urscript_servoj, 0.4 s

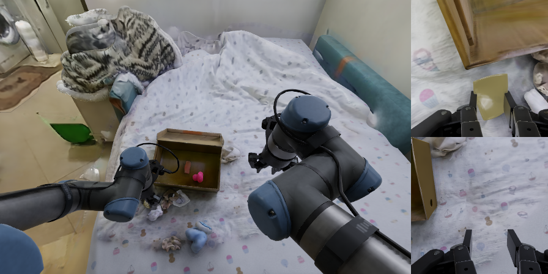R joints -60 -69 -124 -64 81 36, 418 -259 466, 26 -3 -97, -13 -99 0, 41. L joints -94 -101 -132 -35 95 17, 418 167 240, 3 9 -100, -35 -93 -10, 31. Camera 67 -63 987, 69 -1 -72, -1 -100 0
servoj([-1.0475, -1.2112, -2.1696, -1.1196, 1.4142, 0.6295]) # right
rq_move(135) # right
servoj([-1.6360, -1.7663, -2.2976, -0.6167, 1.6645, 0.2908]) # left
rq_move(166) # left

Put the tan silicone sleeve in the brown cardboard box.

servoj([-1.6485, -1.7198, -2.2760, -0.6849, 1.6652, 0.2786]) # left
rq_move(232) # left
